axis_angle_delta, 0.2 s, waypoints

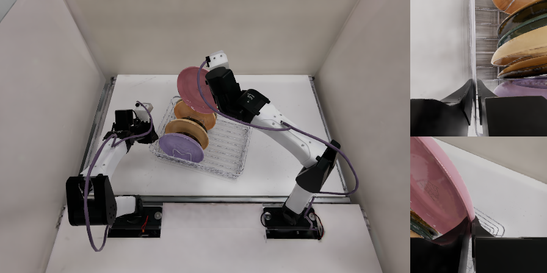R 370 -27 341, 90 10 -43, 22 -94 26, 4. L 308 246 111, 61 -40 -68, -27 -92 29, 5. Camera -170 26 940, 50 1 -87, 1 -100 0

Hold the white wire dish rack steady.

right position: -0.2 -5.2 -0.3; rotation: 0.79 0.39 -0.47 15.0; gripper: 0.0
left position: -0.1 0.2 0.3; rotation: 0.10 0.17 0.98 2.5; gripper: 0.0
